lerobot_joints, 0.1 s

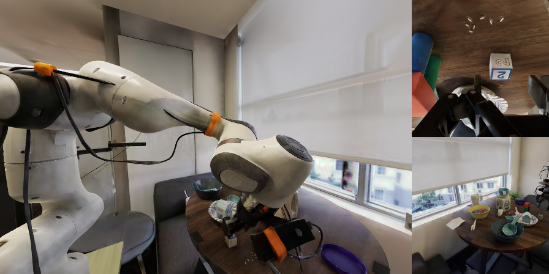R joints -24 1 -5 -121 28 105 -125, 473 -145 72, 5 50 -86, -100 8 -1, 58. Camera 216 -457 403, 43 90 -7, 90 -44 -2
{"j1.pos": -24.5, "j2.pos": 0.7, "j3.pos": -5.5, "j4.pos": -120.5, "j5.pos": 27.9, "j6.pos": 105.4, "j7.pos": -125.5, "grip.pos": 66}

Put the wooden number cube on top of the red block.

{"j1.pos": -24.1, "j2.pos": -0.9, "j3.pos": -5.4, "j4.pos": -122.3, "j5.pos": 27.9, "j6.pos": 106.5, "j7.pos": -124.1, "grip.pos": 66}
